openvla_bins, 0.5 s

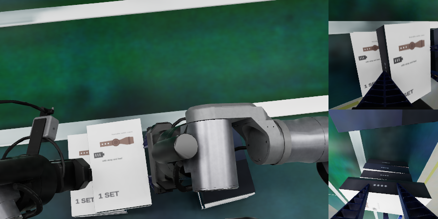R -32 105 915, -29 17 94, 13 98 -13, 57. L -154 121 909, 38 -3 92, 92 -11 -38, 0. Camera 1079, 0 -27 -96

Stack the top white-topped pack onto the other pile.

97 135 140 128 130 134 140 96 133 141 127 129 132 0
